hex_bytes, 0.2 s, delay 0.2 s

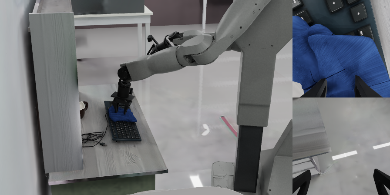R 10 717 2429, -77 60 20, 14 -15 98, 89. L -124 836 1883, -14 99 -1, 96 13 -26, 37. Base. Camera 879, 0 37 93, 100 0 0

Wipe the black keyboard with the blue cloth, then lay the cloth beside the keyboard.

80080080080080080001B6ED87E7FF800810803A60800800800
